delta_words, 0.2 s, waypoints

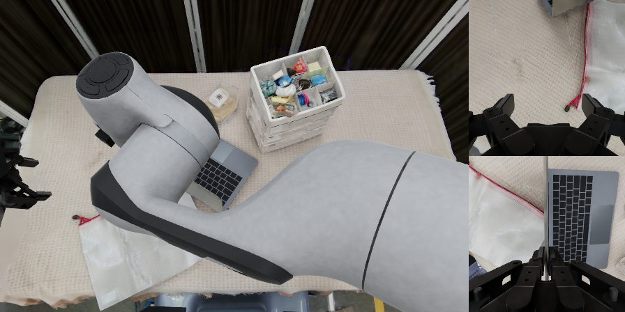R -151 591 188, -1 100 -2, 54 2 84, 6. L -460 640 170, 29 94 18, 53 0 -85, 85. Camera 831, 0 94 34, 100 0 0

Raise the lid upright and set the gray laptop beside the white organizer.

R right 20 near 30 cw 19 close 5 L near 1 tipaway 0 open 1
